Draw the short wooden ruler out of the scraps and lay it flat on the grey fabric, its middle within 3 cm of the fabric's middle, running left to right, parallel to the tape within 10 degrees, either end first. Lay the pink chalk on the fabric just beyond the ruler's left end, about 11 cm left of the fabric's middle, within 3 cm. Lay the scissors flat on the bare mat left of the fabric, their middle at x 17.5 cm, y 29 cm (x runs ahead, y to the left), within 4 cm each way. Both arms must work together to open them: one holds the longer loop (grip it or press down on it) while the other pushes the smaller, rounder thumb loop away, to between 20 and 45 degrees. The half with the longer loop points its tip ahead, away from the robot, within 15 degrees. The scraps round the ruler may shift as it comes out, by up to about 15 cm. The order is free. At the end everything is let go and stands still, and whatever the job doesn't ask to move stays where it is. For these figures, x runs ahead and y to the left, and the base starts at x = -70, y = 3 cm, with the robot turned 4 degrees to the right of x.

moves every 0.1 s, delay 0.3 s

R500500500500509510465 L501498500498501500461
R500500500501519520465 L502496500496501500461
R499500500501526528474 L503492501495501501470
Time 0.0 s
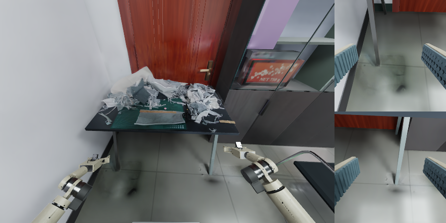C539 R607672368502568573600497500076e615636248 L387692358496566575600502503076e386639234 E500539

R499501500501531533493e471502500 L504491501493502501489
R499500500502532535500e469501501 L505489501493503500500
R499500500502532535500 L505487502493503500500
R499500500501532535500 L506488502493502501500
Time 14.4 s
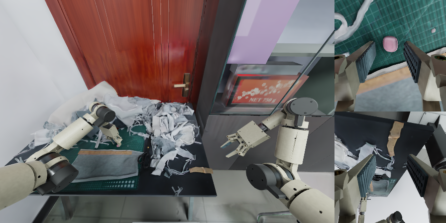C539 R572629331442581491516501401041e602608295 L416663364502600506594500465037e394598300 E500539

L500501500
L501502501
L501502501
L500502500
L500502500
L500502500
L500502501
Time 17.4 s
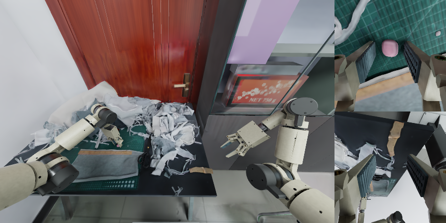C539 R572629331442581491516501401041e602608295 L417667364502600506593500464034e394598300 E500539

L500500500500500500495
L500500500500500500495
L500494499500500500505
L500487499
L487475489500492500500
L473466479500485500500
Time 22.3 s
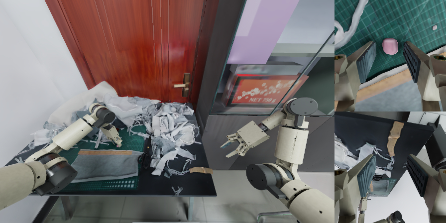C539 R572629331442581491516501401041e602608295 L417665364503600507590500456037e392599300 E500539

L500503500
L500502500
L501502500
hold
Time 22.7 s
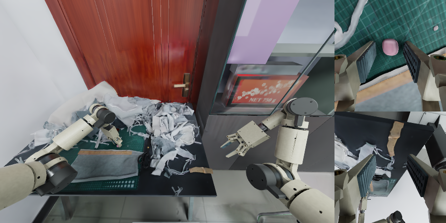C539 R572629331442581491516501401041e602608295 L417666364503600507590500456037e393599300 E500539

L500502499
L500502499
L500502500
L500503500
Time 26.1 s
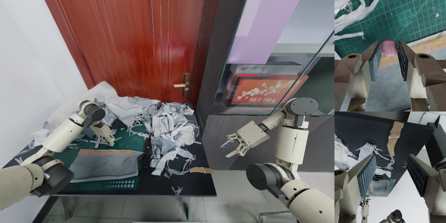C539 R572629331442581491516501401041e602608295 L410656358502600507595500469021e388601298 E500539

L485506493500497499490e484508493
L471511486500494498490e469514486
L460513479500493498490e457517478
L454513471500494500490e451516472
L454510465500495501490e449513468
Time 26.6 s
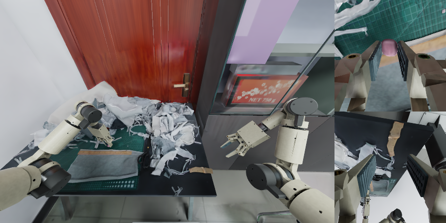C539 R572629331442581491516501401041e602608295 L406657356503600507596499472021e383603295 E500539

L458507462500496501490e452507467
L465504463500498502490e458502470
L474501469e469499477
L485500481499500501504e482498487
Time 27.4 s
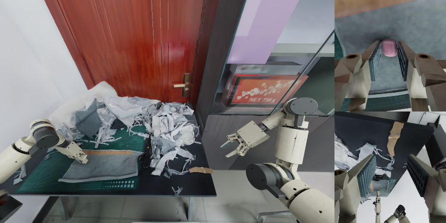C539 R572629331442581491516501401041e602608295 L379662333501600507598500482021e352609275 E500539

hold
hold
L501504500
L501508500
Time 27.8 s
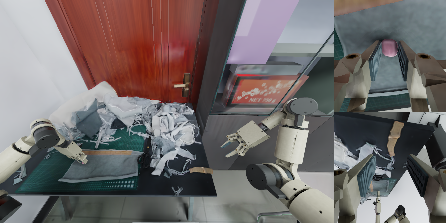C539 R572629331442581491516501401041e602608295 L379662332501600507598500482021e352609275 E500539

L501508500
L501506500
L500504500
L500503500
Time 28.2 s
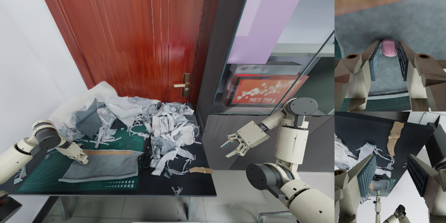C539 R572629331442581491516501401041e602608295 L379664333501600507598500482021e352610275 E500539

L500502500500500500514
L500501500500500500514
L500500500500501500511
hold
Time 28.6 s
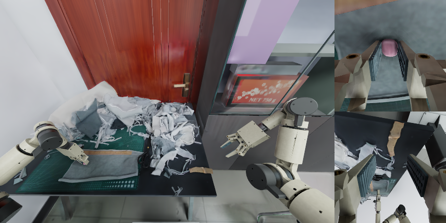C539 R572629331442581491516501401041e602608295 L379665333501600507598500482022e352610275 E500539

hold
hold
hold
L500492500
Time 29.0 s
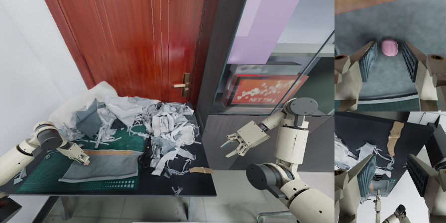C539 R572629331442581491516501401041e602608295 L379665333501600507598500481034e352610275 E500539

L500484500
L517474504504497499500
L534467508507495499500
L540465510507496499500
L541464510507496499500
L541463510508496499500
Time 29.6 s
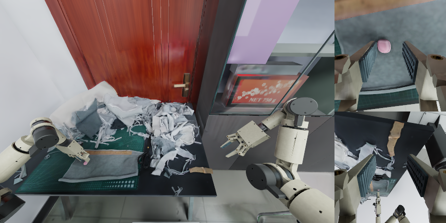C539 R572629331442581491516501401041e602608295 L384657334501599510599501484034e355609278 E500539

L541464510508496499500
L524479506505498499500
L506494502
hold
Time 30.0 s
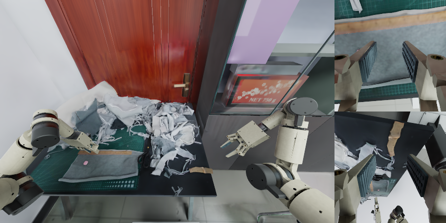C539 R572629331442581491516501401041e602608295 L401642338501598521600501491034e366607288 E500539

hold
hold
L503502501499499500500e503501501
L512507505499498499500e510503502
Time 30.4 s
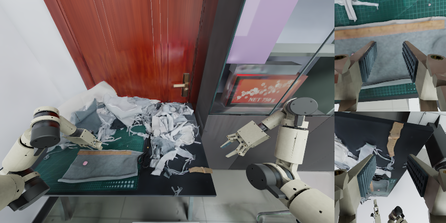C539 R572629331442581491516501401041e602608295 L405638339501597524600501492034e370606291 E500539

L525513510499497497500e519505503
L536518514498497497500e527507504
L544522516498496497500e535506505
L551524517499496498500e541506504
L555525516500497499500e545504503
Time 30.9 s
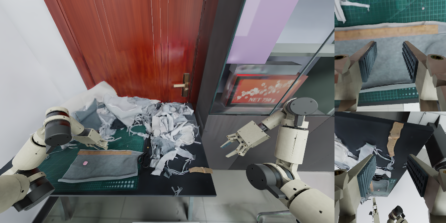C539 R572629331442581491516501401041e602608295 L412642342503597523600498496034e376607292 E500539

L557523514e547502501
L557521511501499501500e548499499
L556517509503500502500e546497498
L552513507504502502500e542495496
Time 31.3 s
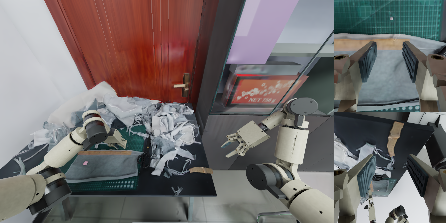C539 R572629331442581491516501401041e602608295 L434652350504597523600495501034e394609293 E500539

L546509505504502502500e537494495
L538506503504502502500e531493495
L529503502503502501500e522495496
L517501500502502501500e513496498
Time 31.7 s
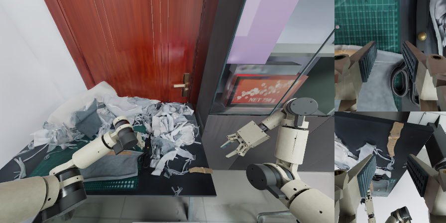C539 R572629331442581491516501401041e602608295 L457659355502596527600498500034e412607293 E500539

L506500500e505499499
hold
hold
hold
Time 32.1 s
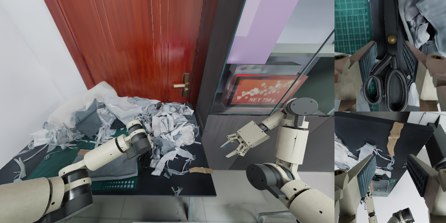C539 R572629331442581491516501401041e602608295 L467660356501595531600500497034e421605291 E500539

hold
R498501501e501500500
R494505506501501499500e504503497
R488510511503503498500e508507494
R482515512503504497500e510510491
R476521510503503497500e512511488
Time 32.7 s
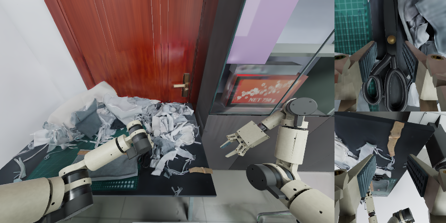C539 R571630332442581492516502401041e602609294 L467660356500595531600500497034e421605291 E500539

R470526506502502498500e514513486
R466532500e514513485
R463536492e513513484
R462538484498500501500e512513483
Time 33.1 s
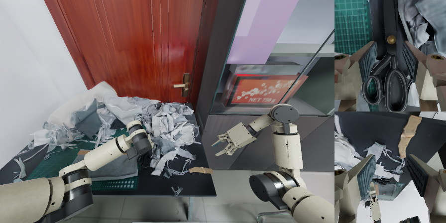C539 R561636337444583499511507401041e607613290 L467660356500595531600500497034e421605291 E500539

R464538478496500502500e510512484
R470535476495500502500e508509487
R478528479496499501500e506506490
R488517486497499500500e503503495
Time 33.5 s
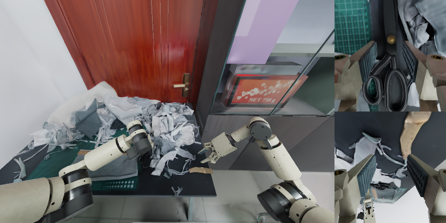C539 R545651333443582498511505401041e612618284 L467660356500595531600500497034e421605291 E500539

R496506494e501501498
hold
hold
hold
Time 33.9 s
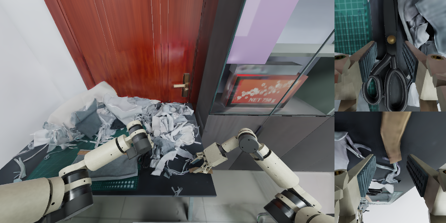C539 R537661325442581494512501401041e614620280 L467660356500595531600500497034e421605291 E500539

hold
R500501500 L500501500
R500502499 L501502500500499500500
R500502499 L501502500
R500502499 L501502500
R500502499 L500502500
R500502499 L500503500500499500500e496497504
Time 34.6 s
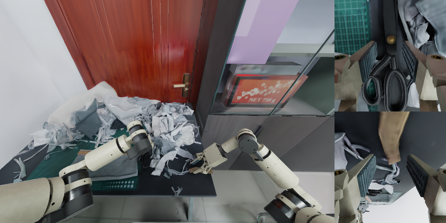C539 R537661325442581493512500401041e614620280 L468661356500595531600501498034e421605291 E500539

R500503499 L501503500e496497505
R500502499
R500502499 L500501500500499499500
R500502500 L501502500
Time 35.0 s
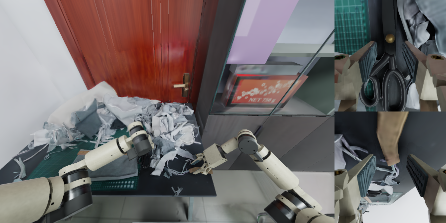C539 R537662324442581493512500401041e614621279 L468662355500595531600500498034e420605292 E500539

R501502500 L501503500
R501502499500499500500 L500502500499499500500
R500502499 L500502500
R500502500 L501502501
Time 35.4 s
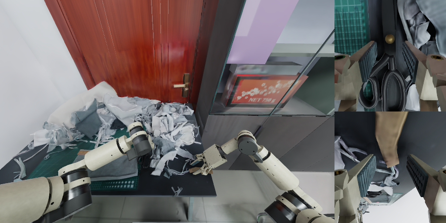C539 R537663324442581493511500401041e614621279 L468663356501595531600500499034e420605292 E500539

R500503500 L500502500
R500502500 L500502500
R500502500 L500502500
R500502500 L500502500
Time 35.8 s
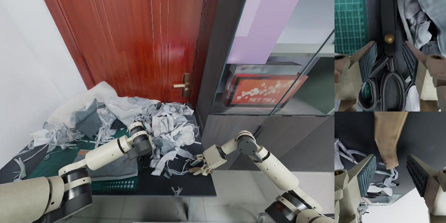C539 R537664324442581493512500401041e614621279 L468664356500595530600500500034e420605292 E500539

R500502500 L500503500
R500502500 L500502500
R500502500 L500502500
R500502500 L500503500
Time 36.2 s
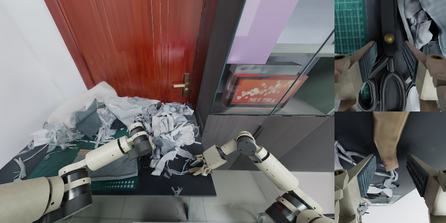C539 R537664324442581493512500401041e614622279 L468664356500595530600500500034e420605292 E500539

R500503500 L500503500
R500502500
R500502500
R500502500
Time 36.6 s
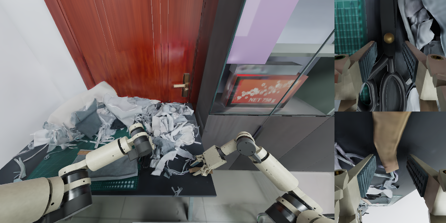C539 R537665324442581493512500401041e614622278 L468665356500595530600500500034e420605292 E500539

R500503500
R500503500
R500502500
R500502500
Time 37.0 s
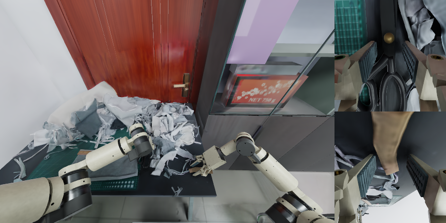C539 R537666324442581493512500401041e614622278 L468666356500595530600500500034e420606292 E500539

R500500500
hold
R500500500
hold
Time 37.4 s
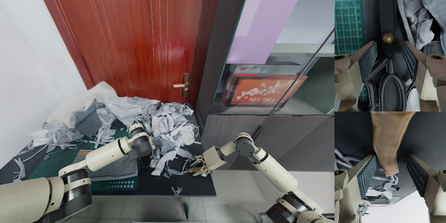C539 R537667324442581493512500401041e614622278 L468666356500595531600500500034e420606292 E500539

R500499500
R500498500
R500498500500500500469 L500500500500500500474
R500499500500501500469 L500500500500500500474
R499499500500501500479 L500500500500500500483
R500500500500500500479 L500500500500500500491
R500500500500500500479 L500500500500500500491
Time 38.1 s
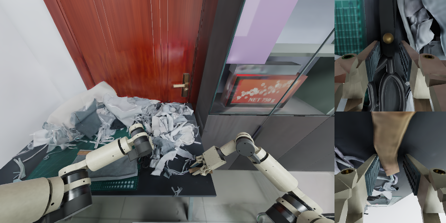C539 R537666324442581493512500401031e614622278 L468666356500595531600500500022e420606292 E500539

L500500500500500500491
hold
hold
hold
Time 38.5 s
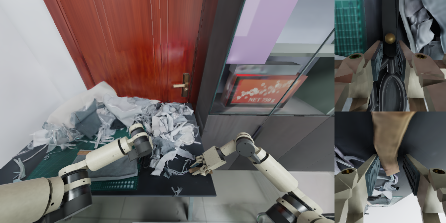C539 R537666324442581493512500401031e614622278 L468666356500595531600500500018e420605292 E500539

hold
R502493500 L500493498
R505486500 L500486496
R511477501 L500477493
R516470501 L501470490
R501472498500507500490 L504472486500507500490
R486477495500514500490 L507477482500514500490
R481480492500515501490 L507480481501515500490
